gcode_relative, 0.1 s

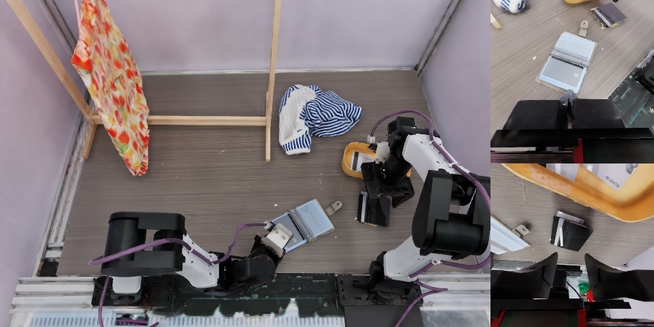R 216 -340 60, -1 2 -100, 8 -100 -3, 59. L 110 -68 19, 66 -63 -42, -67 -74 5, 0. Camera -172 0 960, 50 2 -87, 0 -100 -3

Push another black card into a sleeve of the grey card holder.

T1 G91 G1 X-4.9 Y1.3 Z-6.9 A0.1 B-0.1 C-2.8 S59.7
